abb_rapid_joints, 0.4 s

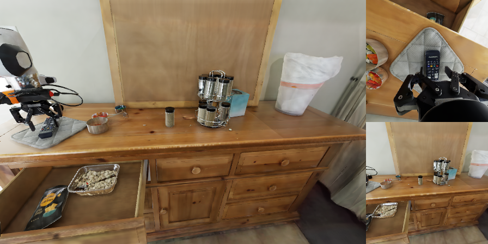R joints 18 29 7 -108 -5 137 -5, 579 268 30, 0 1 -100, -56 83 1, 73. Camera 98 -328 369, 88 5 -48, 8 -100 5
MoveAbsJ [18.3,29.2,6.8,-107.7,-5.1,136.7,-5.1], vmax, fine, tool0;
g_MoveTo 72.8;

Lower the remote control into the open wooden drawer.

MoveAbsJ [18.6,30.9,6.3,-106.2,-5.8,136.8,-5.2], vmax, fine, tool0;
g_MoveTo 72.5;
